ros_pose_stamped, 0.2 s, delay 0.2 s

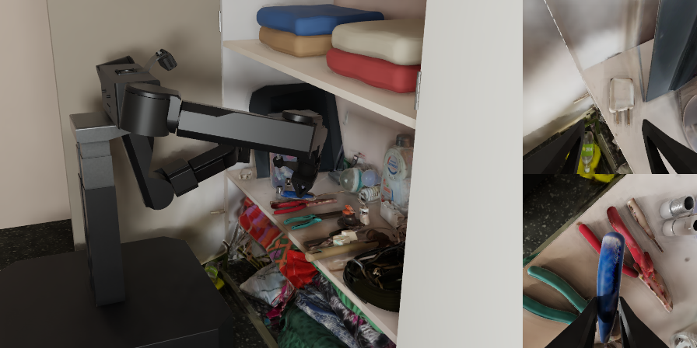R 500 -20 81, -1 35 -93, 65 71 27, 21. L 418 329 89, 39 66 -65, 87 -50 1, 58. Camera -297 -1645 802, 36 87 -34, 93 -38 0
right_pose: {position: {x: 0.5003, y: -0.0202, z: 0.0812}, orientation: {x: -0.339, y: -0.923, z: -0.168, w: 0.066}}
right_gripper: {position: 0.0211}
left_pose: {position: {x: 0.4184, y: 0.3291, z: 0.0889}, orientation: {x: -0.783, y: -0.458, z: -0.367, w: 0.206}}
left_gripper: {position: 0.0579}

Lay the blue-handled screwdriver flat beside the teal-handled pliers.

right_pose: {position: {x: 0.5058, y: -0.0214, z: 0.0644}, orientation: {x: -0.228, y: -0.963, z: -0.092, w: 0.110}}
right_gripper: {position: 0.0000}
left_pose: {position: {x: 0.4184, y: 0.3290, z: 0.0888}, orientation: {x: -0.783, y: -0.458, z: -0.367, w: 0.206}}
left_gripper: {position: 0.0587}
